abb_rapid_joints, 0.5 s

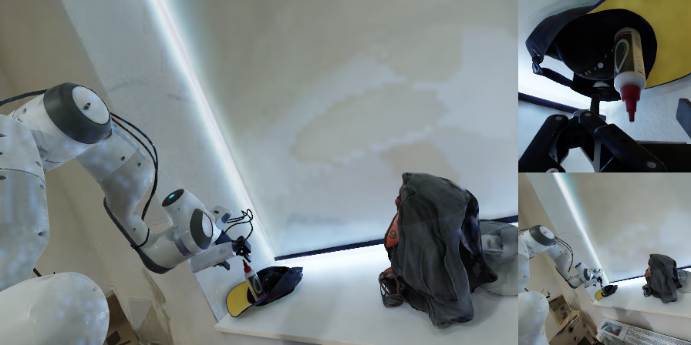R joints 40 23 -2 -127 -5 185 5, 530 432 156, 44 34 -83, -61 79 0, 74. Camera 59 -481 429, 61 79 -3, 71 -56 -43
MoveAbsJ [40.0,23.2,-1.6,-127.4,-5.3,185.4,5.2], vmax, fine, tool0;
g_MoveTo 74.3;

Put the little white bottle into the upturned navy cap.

MoveAbsJ [40.0,17.1,-1.5,-132.2,-5.5,183.5,4.9], vmax, fine, tool0;
g_MoveTo 74.7;
